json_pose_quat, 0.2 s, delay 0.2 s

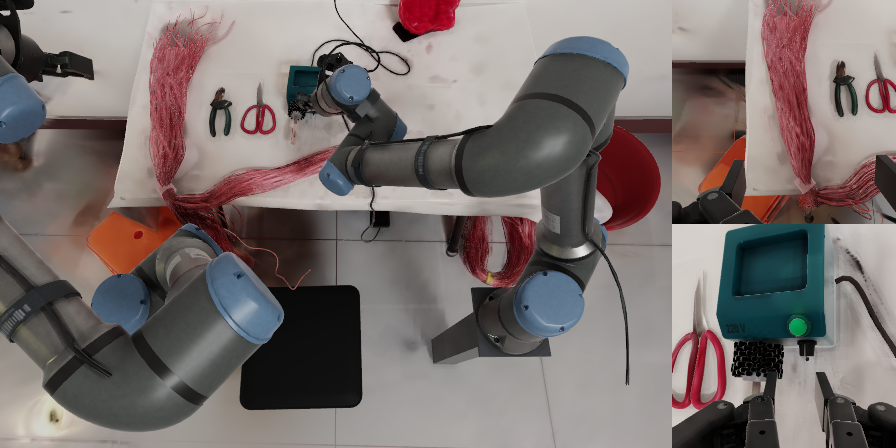R 540 51 89, 45 29 -85, -3 -94 -34, 28. L 372 475 419, 48 1 -87, 2 -100 0, 87. Camera -165 -18 1038, 37 1 -93, 0 -100 -2
{"right": {"position": [0.540, 0.051, 0.089], "rotation": [0.165, -0.959, 0.056, -0.223], "gripper": 0.028}, "left": {"position": [0.372, 0.475, 0.419], "rotation": [0.000, -0.968, -0.010, -0.250], "gripper": 0.087}}

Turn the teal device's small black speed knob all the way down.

{"right": {"position": [0.549, 0.044, 0.064], "rotation": [0.385, -0.909, 0.073, -0.144]}, "left": {"gripper": 0.088}}
